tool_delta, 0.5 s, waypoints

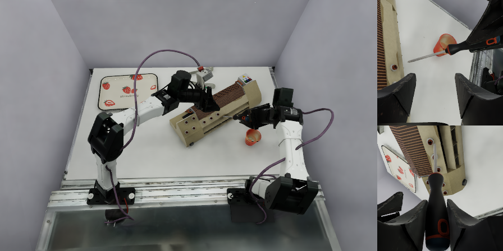R 247 737 468, -31 79 52, 26 60 -76, 26. L 131 719 521, 94 30 19, 32 -49 -81, 50. Camera 958, 2 86 50, 100 -3 0

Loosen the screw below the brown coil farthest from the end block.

R496498493499499503474 L481472547492525620501
